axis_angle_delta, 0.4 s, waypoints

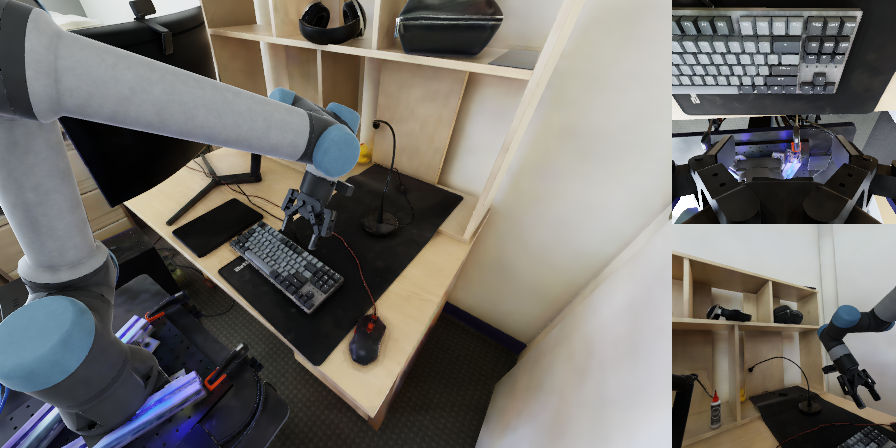R 424 -117 171, -54 5 -84, -10 -99 0, 85. Camera 98 -462 620, 61 44 -66, 59 -81 0

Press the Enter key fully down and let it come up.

position: 0.1 0.0 0.1; rotation: -0.77 -0.62 0.12 0.1; gripper: 8.5
